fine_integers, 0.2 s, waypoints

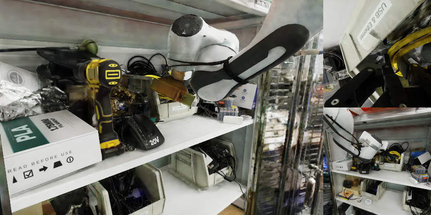R 831 26 428, 71 -40 -57, 66 66 36, 18. Camera 165 446 536, 87 -45 -20, -46 -89 2
83117,2574,42773,10151,19297,-367,1817

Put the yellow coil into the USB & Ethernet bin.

83685,3335,41758,10178,19509,-81,0
